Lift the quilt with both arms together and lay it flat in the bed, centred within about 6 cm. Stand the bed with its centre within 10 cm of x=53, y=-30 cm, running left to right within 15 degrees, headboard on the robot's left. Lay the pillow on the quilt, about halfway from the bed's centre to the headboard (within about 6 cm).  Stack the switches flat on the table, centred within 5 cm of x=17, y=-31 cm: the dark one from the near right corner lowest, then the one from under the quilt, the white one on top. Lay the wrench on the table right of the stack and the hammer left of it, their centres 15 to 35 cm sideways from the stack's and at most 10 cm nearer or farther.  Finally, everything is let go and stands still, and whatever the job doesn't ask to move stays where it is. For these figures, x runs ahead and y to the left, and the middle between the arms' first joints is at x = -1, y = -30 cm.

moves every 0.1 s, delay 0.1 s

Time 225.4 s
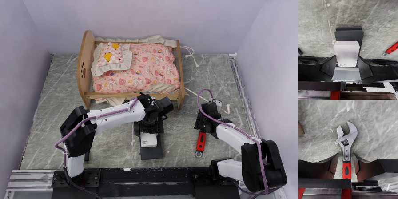C559 R576739350516583554596500472052 L506719332499598519600499507070

R499469500 L501530495500498503490
R498466502 L497526494500499504490
R498456505503499501500 L495519493500499504490
R499456500 L495514493500499504490
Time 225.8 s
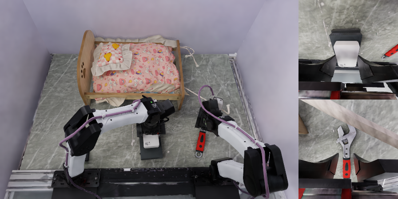C559 R576733350516583553596500472052 L508724333500598520600498508070

R500465496 L494512492499499505490
R500460496498500501500 L492512491499499505518
R500459492496501501500 L491512491499500506518
R500459492495501502500 L492511492499500505516
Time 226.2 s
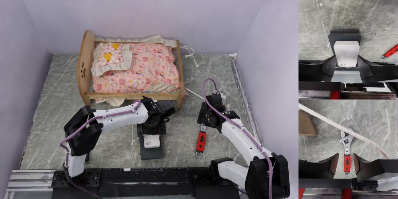C559 R576723350516583553596500472052 L509725332500598520600498509077

R499455492496501502500 L494508495499500504500
R500455488495501503500 L495505498
R499459487494501503500 L496502499
R499471489496501503500 L497486499
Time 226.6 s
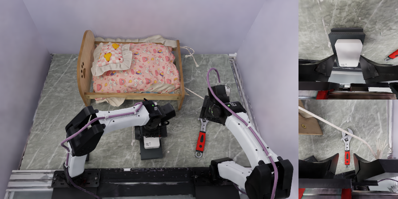C559 R576710350516585551596499471052 L508727331497598520600501509086

R500486490496501502500 L499470500
R501497491496501501500 L500468500
R500497495 L498457502501503498500
R499496499 L490453500501505498500
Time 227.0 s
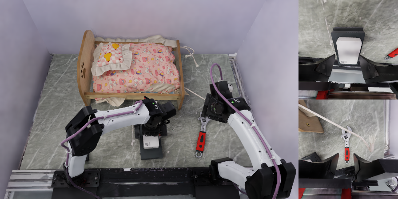C559 R576706348516587547596499471052 L507723331496598519600503509086

R499495500 L487454499501506499500
R499495501 L481448501503510497500
R499495502 L477447501504514496500
R500497502 L472449501504516497500
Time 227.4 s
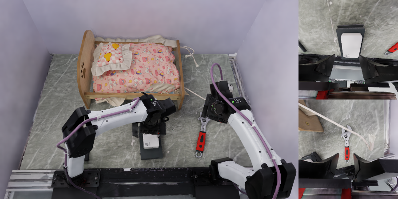C559 R576705347515587547596499470052 L504715330496598519600504503086

L476458503503513497500
L478465503503512498500
L481470503502511498500
L483471502502511498500
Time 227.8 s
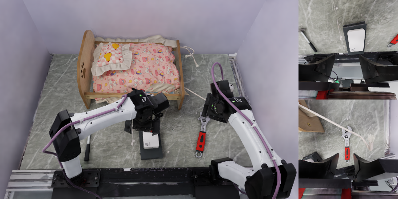C559 R576704348515587547595500470052 L498706329499598521600503492086

L485471503503509497500
L487472503503508496500
L490474503503507496500
L491475503503506496500
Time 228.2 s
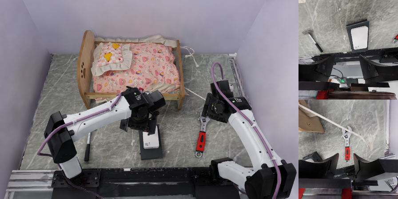C559 R576704348515587547595500470052 L494702329499598522599504485086

L492476503503506496500
L493476504503505495500
L494475504503505495500
L496477505503504494500
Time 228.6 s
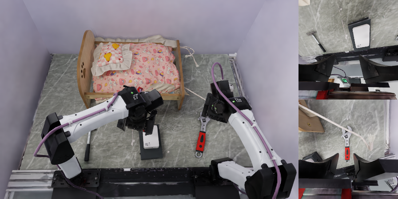C559 R576704348515587547595500470052 L492700329499598522598505480086

L498479504503503494500
L499482504502502494500
L499483503502501495500
L500483503502501495500
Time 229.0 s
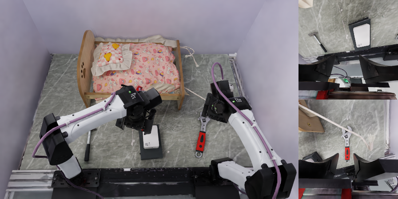C559 R576704348515587547595500470052 L491699329500597523598505479086

L500483503502501495500
L501485503502501495500
L500490501501501496500
L501496499
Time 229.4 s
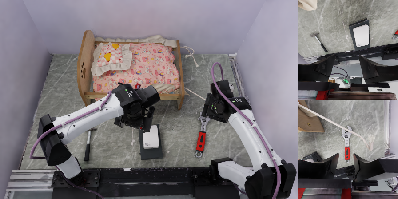C559 R576704348515587547595500470052 L490695330503597524598503479086

L501501499
L502503499
L501503500
L501502500
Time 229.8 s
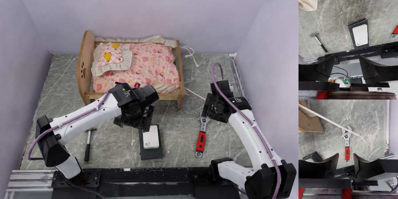C559 R576704348515587547595500470052 L490694330504597524597501478086

L501502501
L501502501
L501502501
L501502501
L501502501
L501502501
L500502500
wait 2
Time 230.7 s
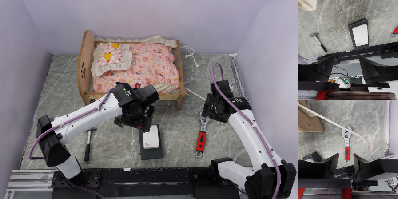C559 R576704348515587547595500470052 L490694330504597524597502478086

hold
hold
hold
hold
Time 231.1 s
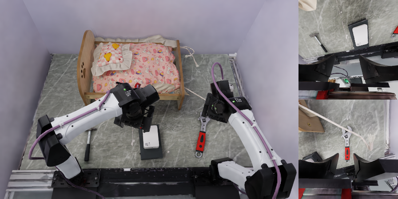C559 R576704348515587547595500470052 L490694330504597524597502478086

hold
hold
hold
hold
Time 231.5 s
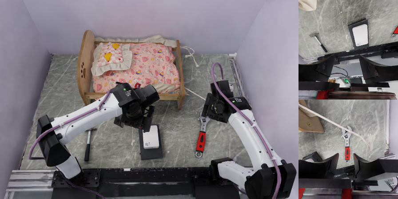C559 R576704348515587547595500470052 L490694330504597524597502478086

hold
hold
hold
hold
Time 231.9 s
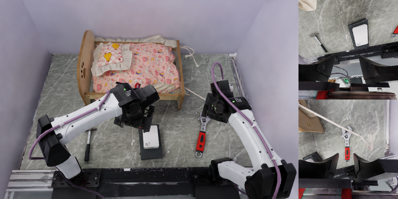C559 R576704348515587547595500470052 L490694330504597524597502478086

done
